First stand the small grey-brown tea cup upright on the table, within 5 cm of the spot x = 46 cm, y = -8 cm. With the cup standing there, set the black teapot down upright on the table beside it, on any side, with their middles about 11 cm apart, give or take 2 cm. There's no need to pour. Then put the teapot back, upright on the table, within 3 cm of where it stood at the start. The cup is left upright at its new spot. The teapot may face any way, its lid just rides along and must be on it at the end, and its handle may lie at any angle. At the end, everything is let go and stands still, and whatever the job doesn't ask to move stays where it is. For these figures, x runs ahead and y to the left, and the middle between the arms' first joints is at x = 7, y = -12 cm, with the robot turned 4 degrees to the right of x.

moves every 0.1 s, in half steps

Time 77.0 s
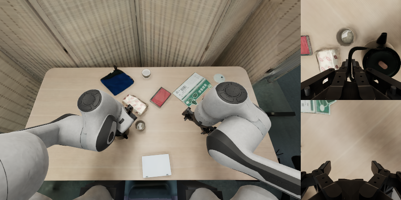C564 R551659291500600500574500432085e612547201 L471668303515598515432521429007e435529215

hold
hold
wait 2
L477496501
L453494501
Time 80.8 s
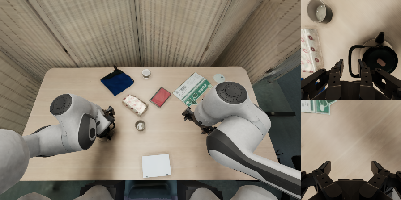C564 R551659291500600500574500432085e612547201 L447673303514598515432520429030e430530216

L490434488
L490432485
L491434486
L491440486
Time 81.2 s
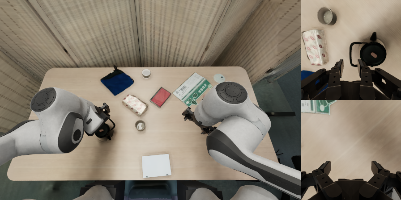C564 R551659291500600500574500432085e612547201 L446659301515598515432521429030e425531198

L495468492
L495488496
L497504499
hold
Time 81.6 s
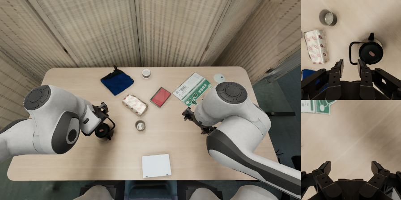C564 R551659291500600500574500432085e612547201 L445657300515598514432521429030e425532194

hold
hold
hold
hold
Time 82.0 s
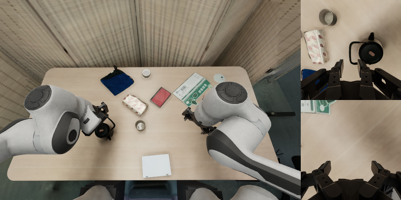C564 R551659291500600500574500432085e612547201 L445657300514598515432520429030e425532194

hold
hold
hold
hold
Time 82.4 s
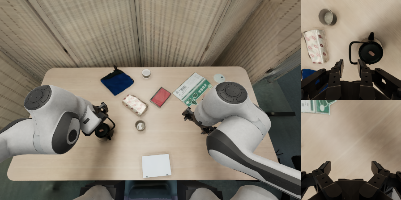C564 R551659291500600500574500432085e612547201 L445657300514598515432520429030e425532194

hold
hold
hold
hold
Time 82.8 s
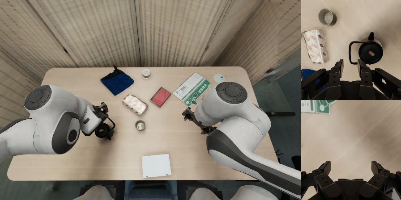C564 R551659291500600500574500432085e612547201 L445657300514598515432520429030e425532194

hold
hold
hold
hold
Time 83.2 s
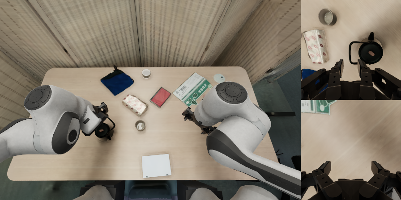C564 R551659291500600500574500432085e612547201 L445657300514598515432520429030e425532194

done
